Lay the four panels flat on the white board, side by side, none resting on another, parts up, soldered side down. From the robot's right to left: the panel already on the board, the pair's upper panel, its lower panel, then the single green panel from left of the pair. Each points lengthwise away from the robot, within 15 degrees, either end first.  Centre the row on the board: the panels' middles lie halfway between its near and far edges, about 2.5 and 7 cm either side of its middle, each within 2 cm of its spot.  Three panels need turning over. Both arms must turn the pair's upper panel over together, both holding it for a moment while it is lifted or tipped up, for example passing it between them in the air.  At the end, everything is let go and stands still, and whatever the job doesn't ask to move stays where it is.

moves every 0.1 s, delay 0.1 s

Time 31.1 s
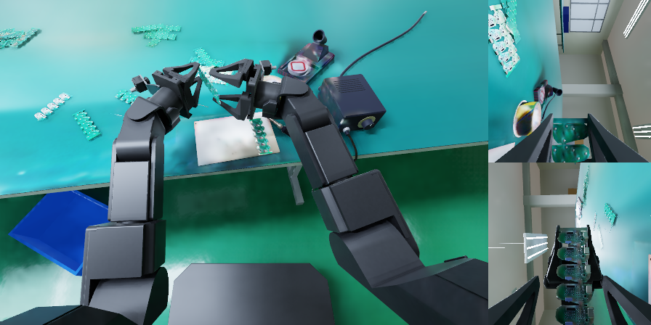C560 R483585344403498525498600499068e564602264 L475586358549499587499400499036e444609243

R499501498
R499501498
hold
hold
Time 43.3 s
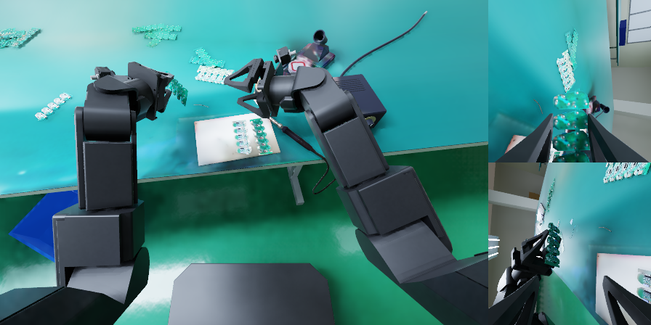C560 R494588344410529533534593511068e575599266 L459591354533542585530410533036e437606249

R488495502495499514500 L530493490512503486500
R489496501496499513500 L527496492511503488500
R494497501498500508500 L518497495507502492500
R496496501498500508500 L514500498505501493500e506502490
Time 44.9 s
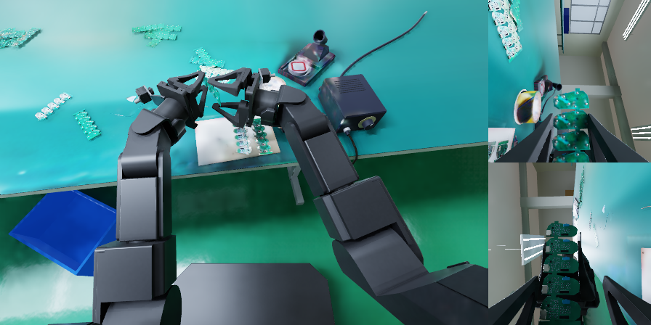C560 R483588341403501526500600498068e566603262 L479586350548499588498400500036e451611236

R503492503 L501502500
R502492503 L502501500
R502492503
R502494501
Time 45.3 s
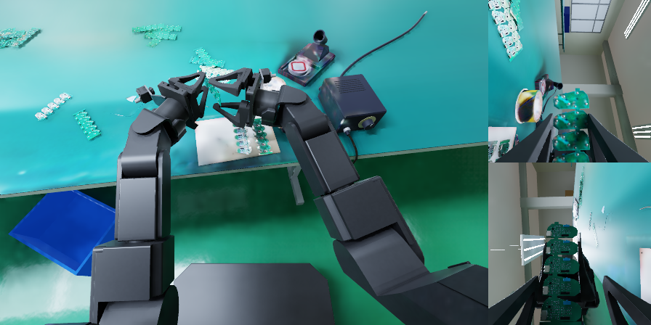C560 R483588342404501527500600498068e566603262 L479586350549499587498400500036e449611236

R501495500
R500495501
R500497501
R500497501
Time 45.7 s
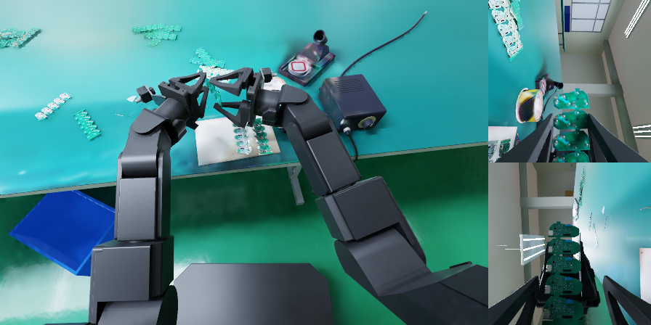C560 R484588341404501527500600498068e567603262 L480586350549499587499400500036e449611236

R500497501
R500498501
hold
hold
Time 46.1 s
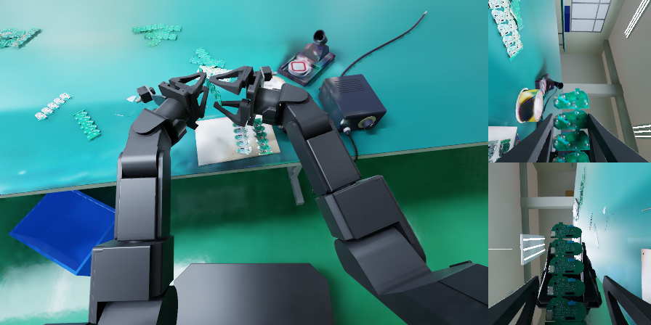C560 R484587342404500527500600499068e567603262 L480586350549499587499400500036e449611236

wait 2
R500498500
R500496500
R500496500
R500497500
R500499500500500500463
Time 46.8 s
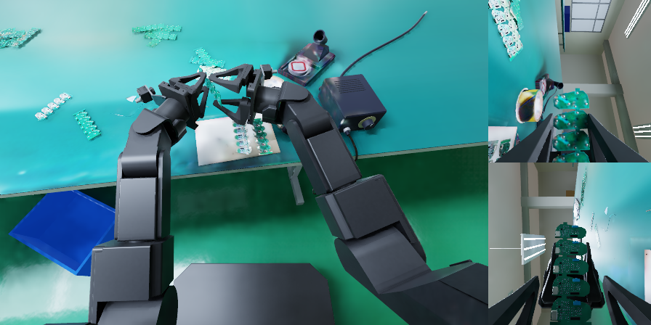C560 R484586342404500527500600500068e567602262 L480586350549499587499400500036e449611236

R500499500500500500463
R500499500500500500477
R500499500501500500495e506497503
R500499500501500500495e506497503
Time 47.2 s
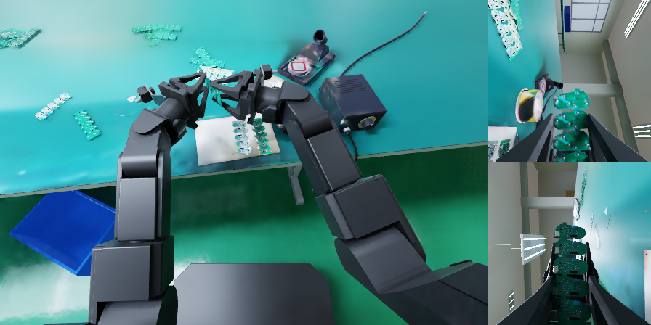C560 R484586342404500527500600499036e567602262 L480586350549499587499400500036e449611236

R500500500500499500495
R500500500500500500505
hold
L499500500501500500527
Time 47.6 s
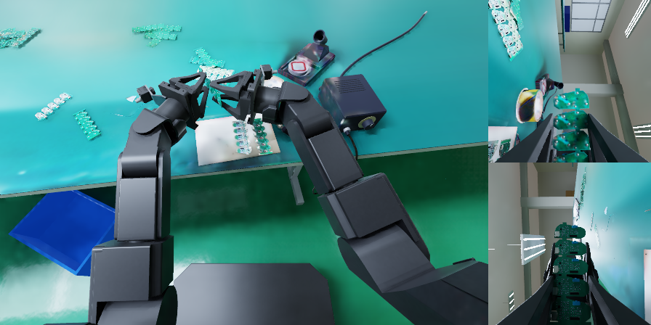C560 R484586342404500527500600499036e568602263 L480586350549499587499400500036e449611236

L499500500501500500527
L498501500499500500518
R501500501 L498501499
R504500502501501496500 L491498496499499504500e483498499
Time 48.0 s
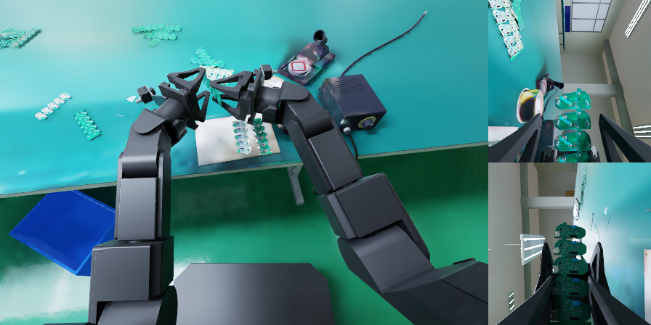C560 R484586342404500527500600499036e569602263 L480587350549500587499400500061e448611236

R506501503503501492500 L484498494497498507500e476497498
R511500503506502486500 L474496491495499513500
R513501503507503483500 L470494491494498515500
R510500495509502483500 L466491494495498516500
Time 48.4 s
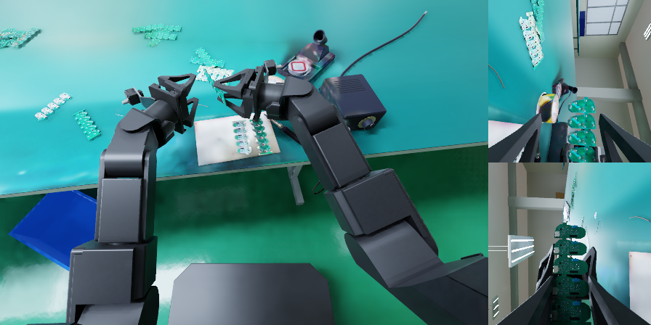C560 R487587343405512529513599503036e572600265 L471591348545516588511401512061e439610236

R507501490508502484500e521491505 L466491496495498515500
R502501489505501489500e515494503 L477488499498499511500
R501503489506501487500 L476489500498499511500
R500505489507502485500 L473495499495499513500
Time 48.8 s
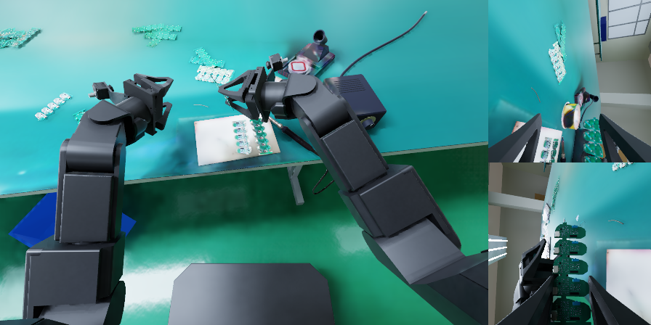C560 R490589341411529534534594510036e579597267 L458592346537533587529407523061e426605238

R498502487506500489500 L475493501497499511500
R499502488506500489500 L475490502497499511500
R500506490507502486500 L473495500494499513500
R497503489505500489500 L475493501497500512500
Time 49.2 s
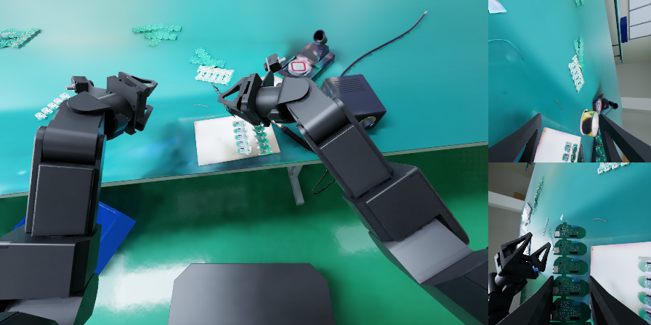C560 R490592337418542539551585515036e581596269 L446593346528547584543416533061e416600241

R496503489505500489500 L473493503497499512500
R498506491507502485500 L473501501493499513500
R497505489505501489500 L477498502495500511500
R496505489505500489500 L472498504495498511500
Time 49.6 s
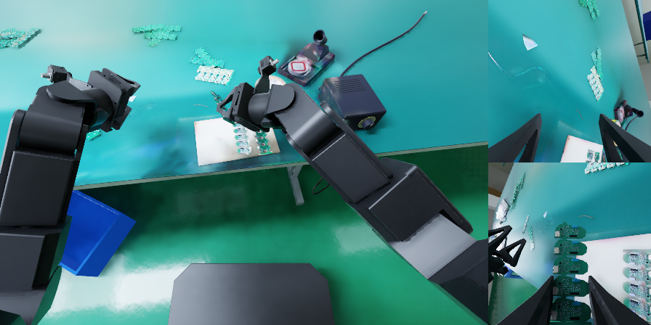C560 R489595334428554544566573518036e582593272 L435593345517558580556427540061e404592244

R499508491507502486500 L470504502493498513500
R496506491505500489500 L474503503495499511500
R495507491505500489500 L471502503494498511500
R498510494506502485500 L470506502492498513500
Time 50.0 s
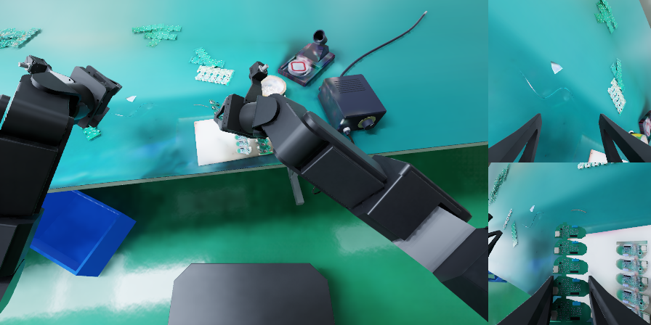C560 R489598331439562550578560521036e581590276 L423594346505566575565441548061e396583246

R494507491504500489500 L474503503494499512500
R493506492505499489500 L471504503494498511500
R494509492506501486500 L470508503492498513500
R492508492505499489500 L473506502494498511500
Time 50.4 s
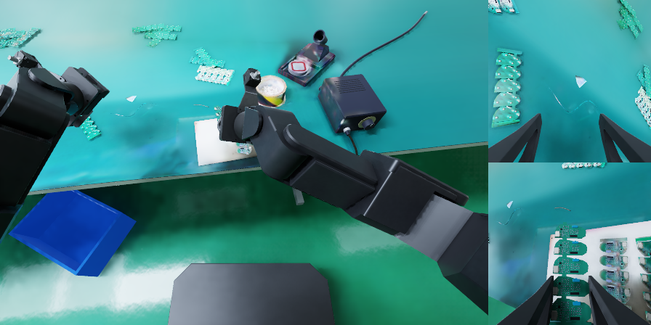C560 R491603330454568557588542521036e578587281 L413597346491573568572457555061e390576249

R492509494504499489500 L472507503494498511500
R498513497505502487500 L473511502493499512500
R495511498505501488500 L475511503493498511500
R494510497504500489500 L478509503494498510500
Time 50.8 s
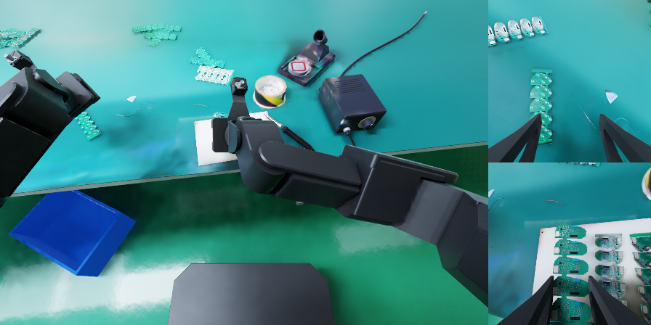C560 R490606328467571562594526522036e573582287 L401601346477576560576475560061e386569252

R497509499504501489500 L485510503494499509500
R497507500504501490500e484496506 L487510501495499508500
R496505500503500493500e486500502 L489507501496498507500
R496509497500501495500 L492504502497499505500
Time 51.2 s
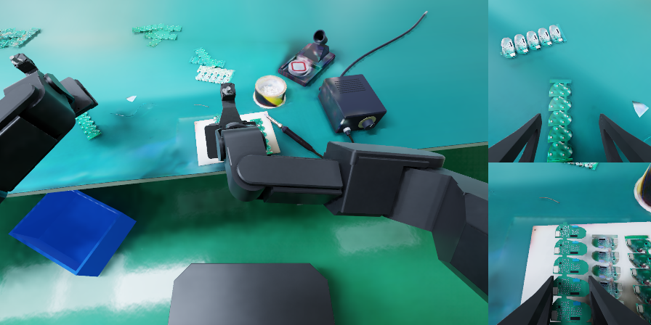C560 R489608328477571567597511521036e568579291 L395606346466577554576489564061e385566255

R498508497500501495500 L496504503498500503500
R497503500502500496500 L496504502498500503500
R497500501503500497500e493504497 L498506502498500503500
R498503500502500496500e493507495 L499505503498500503500
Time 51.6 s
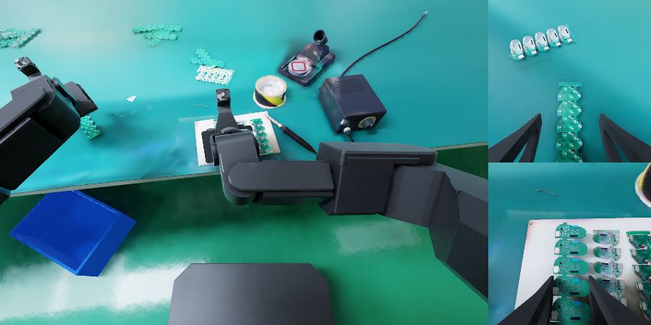C560 R489610328482571568598505520036e565578293 L393608346461577551576495565061e385565256

R497508497500501496500 L500506503498500503500
R497507497 L502504503
R497505496 L505502504
R498503498e498507494 L507500504
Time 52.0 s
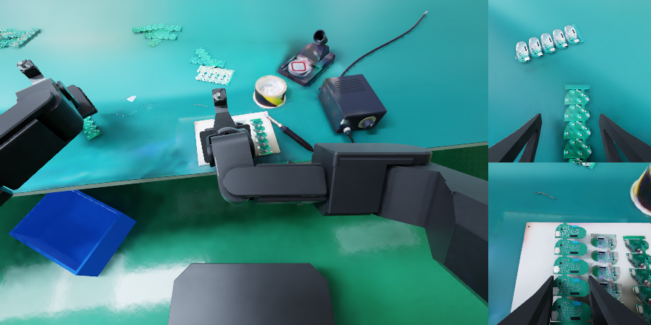C560 R489610328485571569598501520036e564578292 L390610346457576548575500566061e386565257

R498503498e499507494 L507499504
R499506496 L507499504
R499502498 L507499504
R498499499 L506500504
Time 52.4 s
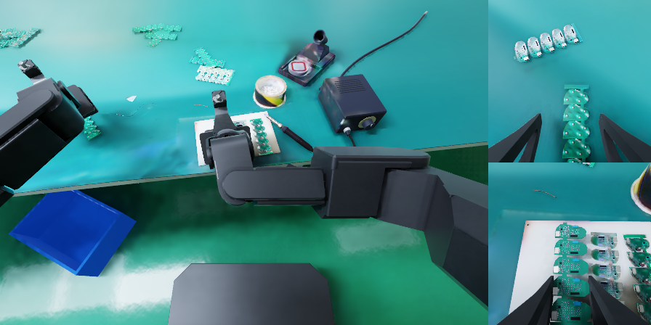C560 R489611328486571569598500520036e563579292 L391610346458576549575500566061e386565258

L503500502
hold
hold
hold
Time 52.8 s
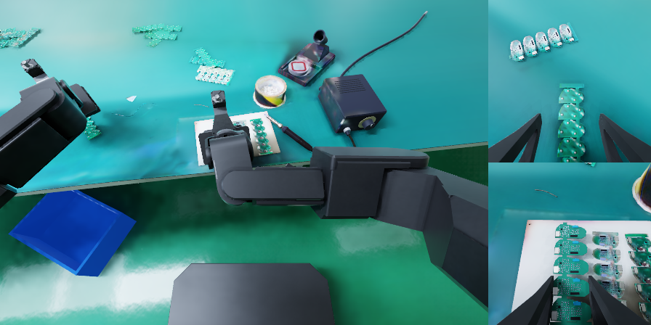C560 R489611327486571569598501520036e563579291 L392610347458577549576499566061e386565258

hold
hold
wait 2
R499504501 L499505502
R499507501500501500500 L498509504
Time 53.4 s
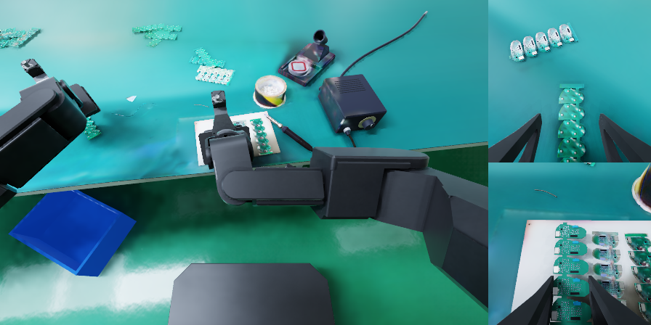C560 R489611328486571569598501520036e563580291 L392610347458577549576499565061e387565258

R499509500 L498512504
R499506499499501500500e498513488 L498511502
R499503500e499513487 L497508500
R500507499 L498508499
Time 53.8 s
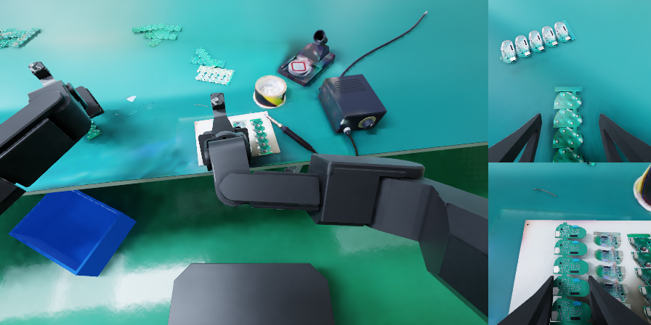C560 R488613328486570570598500519036e563583288 L392613349458576549576500565061e388567259

R500507500 L500509499
R500503502 L501509498
R500504500e499509490 L500509497
R499505500e499511488 L499510496
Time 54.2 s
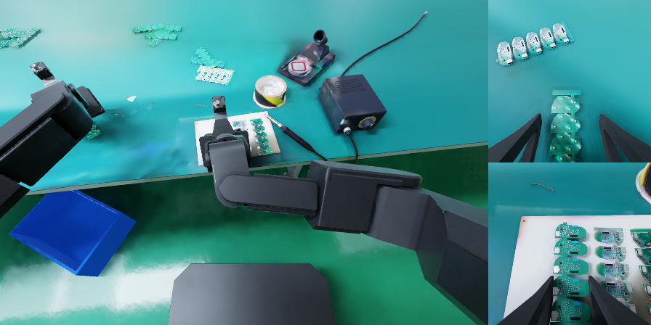C560 R488615328487570570598500518036e563586285 L392614350458576550576500565061e389568260

R500506498 L500509495
R500502499 L501508495
L501506496
L501506496
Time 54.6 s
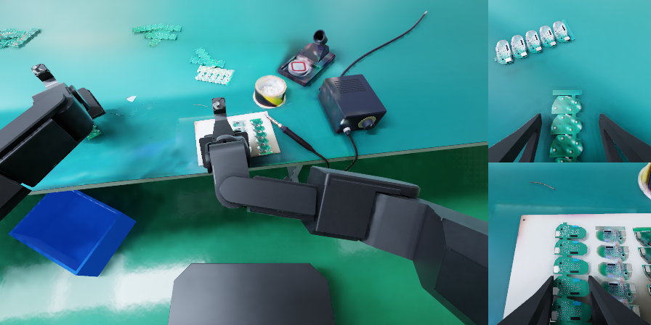C560 R488616328486571569598501518036e563589283 L391615350458576550576500565061e389568259

L501505496
L500505496
L500504497
L500502498
hold
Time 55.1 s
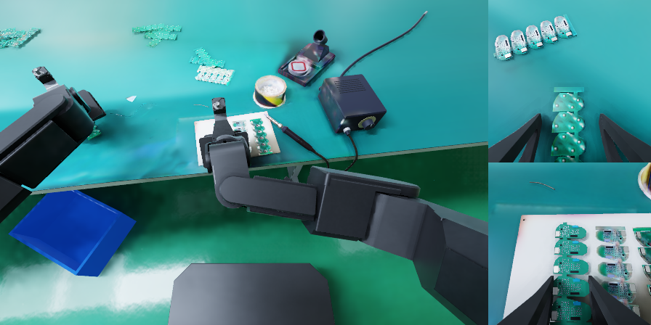C560 R488616328487571569598501518036e562589283 L391616349458576549576500565061e389568259

hold
hold
R501500500500501500514 L500501499500500500465
R501500501500501500510 L499502499500500500465
R501498501500500500506 L501502499500501500478
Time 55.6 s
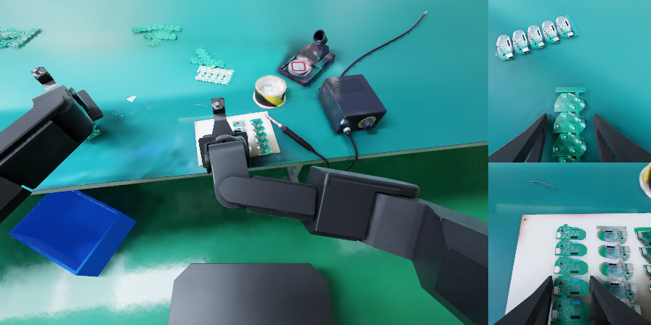C560 R487616328486571569598501518043e562589283 L391616349458576549575499566041e389569259

R502496501 L501502499500500500495
R501491501 L500502499499500500495
R500487501e500499500 L501502499499500500495
R499486500500498503500e504504495 L500499499500500501505
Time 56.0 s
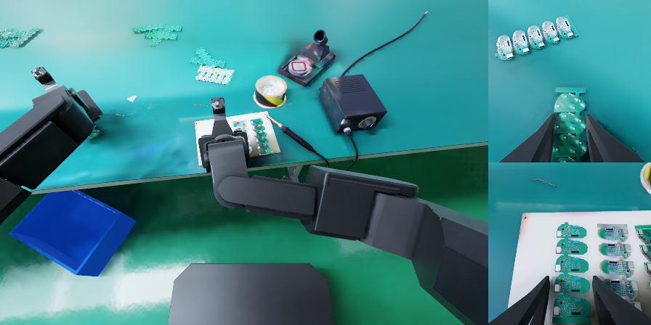C560 R488615327487572568598501517046e562589283 L391616349458576550576499565033e389569259

R499487501499499508500 L500497500
R500485499496499514500 L500492500
R501484498494498517500 L500488500
R506479502495498518523 L502482500502501497500
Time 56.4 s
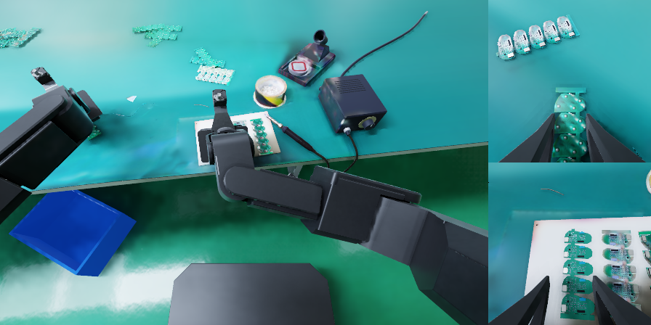C560 R486611328477573565597512520046e564591280 L391616349458576549575499566033e389569258

R505477503495498517523 L504476502505502494500
R506477504496499517514 L511469502510501490500
R505476506496499518500 L518467500512501487500
R508479506495499517500 L529472499512503486500
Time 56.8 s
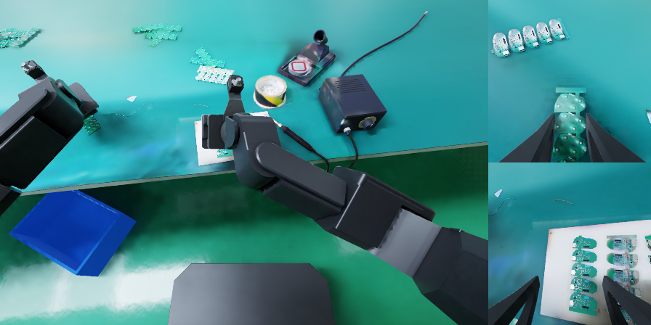C560 R487605329458571557591536522068e570594275 L396610349468578555575485564033e388569256

R509480508497500515500 L533474500512503487500
R508484507498500511500 L529480501510502490500
R507486506497500511500 L532483501509502489500
R507485507497499513500 L534483500510502487500
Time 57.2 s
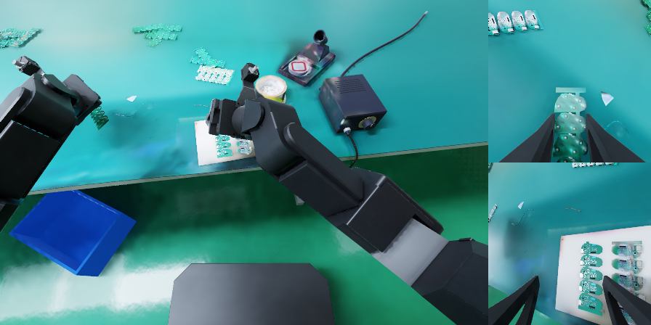C560 R488600331444566551582553522068e573596271 L406603348482574565572465560033e390575251

R509487507498500511500 L529484501509502490500
R510488508497501510500 L532486500509502490500
R508487509496499512500 L533484501510501488500
R508489510498500510500 L531486500509502489500
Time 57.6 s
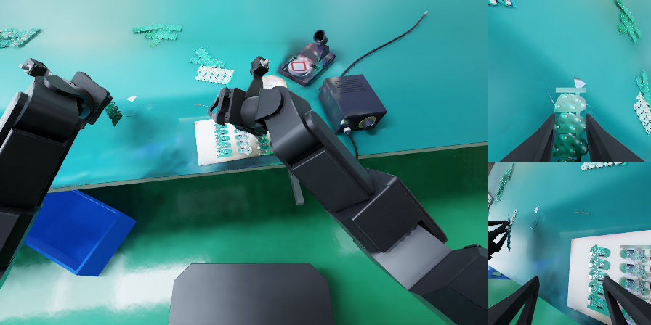C560 R489595333433558545572566521068e574598268 L418599348494568573566448554033e395582248

R510492511497501510500 L531487499509502490500
R507493509495499513500 L532486499510501488500
R509493511496501510500 L531488500509502489500
R509494512496501510500 L531489499509502489500
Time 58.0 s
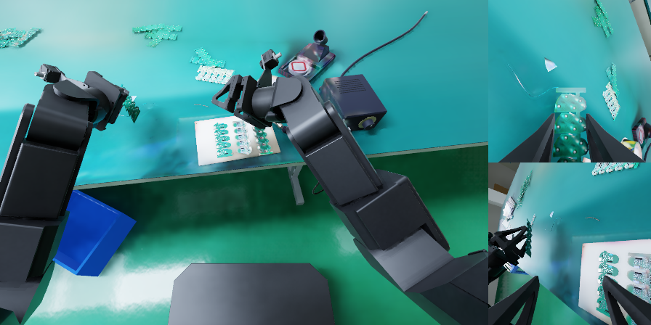C560 R491592336424550541561577519068e575599266 L431596348506559580557432546033e405592246

R505491510495499513500 L530487500510501489500
R506494510496500510500 L528489499508501490500
R504494511496500510500 L532491499508502489500
R503492511495499513500 L531487500510501488500
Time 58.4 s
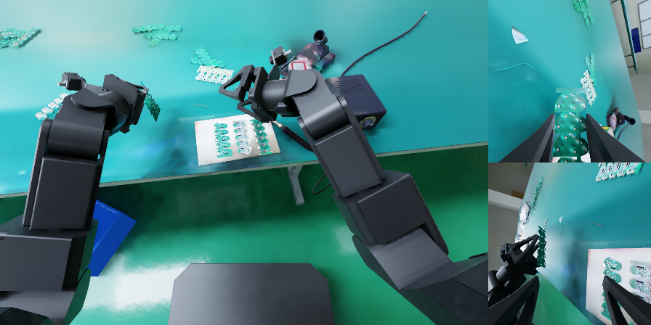C560 R493589340416540537549586516068e574600265 L443594348516548586547420536033e416600243

R504493511496500511500 L528491499508501489500
R502494512496500510500 L529492499508501490500
R498491512495499513500 L529490501509501489500
R498492512496500511500 L529492500507501489500
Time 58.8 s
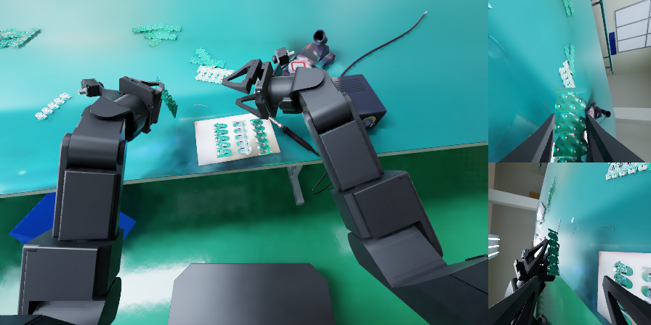C560 R493588343410529532534593511068e572600264 L455591348524534591534410525033e427605239

R495494508496499510500 L529494500507501489500
R491493504496498512500 L529493501509501488500
R490493503497500511500 L526497501506501490500
R491494500497500510500 L522502502504501491500
